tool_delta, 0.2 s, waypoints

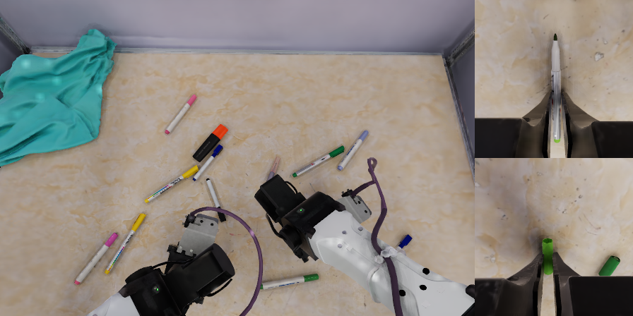R 133 729 96, 32 93 16, 49 -2 -87, 11. L -102 728 20, 5 92 38, 96 6 -26, 9. Camera 747, 0 93 36, 100 1 0

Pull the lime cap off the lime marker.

R518496474502505501489 L517510478494504499491
